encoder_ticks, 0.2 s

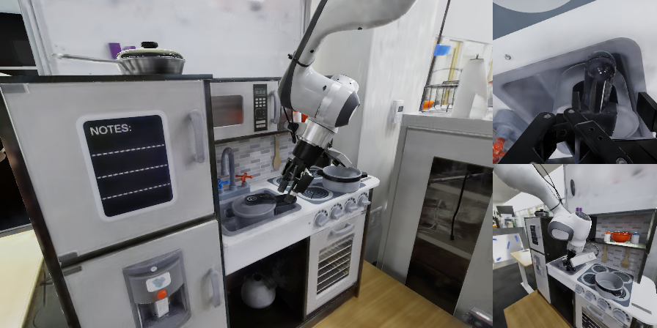R joints -5 35 -12 -109 52 137 -123, 634 -99 41, 21 41 -89, -92 39 -4, 60. Camera 157 332 342, 80 -51 -30, -55 -84 -4
1993,2451,1917,810,2642,3612,650,60

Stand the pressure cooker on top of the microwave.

1988,2488,1926,842,2651,3618,645,60
